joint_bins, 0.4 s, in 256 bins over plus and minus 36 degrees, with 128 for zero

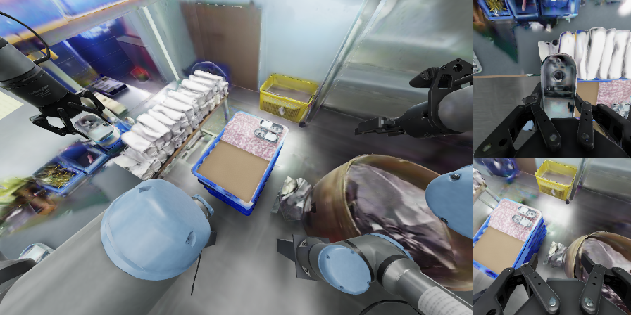R joints -73 -54 -113 -77 82 15, 371 -368 418, 47 0 -88, -1 -100 -1, 87. L joints -37 -73 -83 -113 90 -12, 309 496 467, 0 0 -100, 90 -43 0, 66. Camera 66 -1 761, 49 11 -87, 10 -99 -7

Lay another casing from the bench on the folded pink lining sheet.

128 128 128 128 128 128 254 95 97 151 136 128 95 156
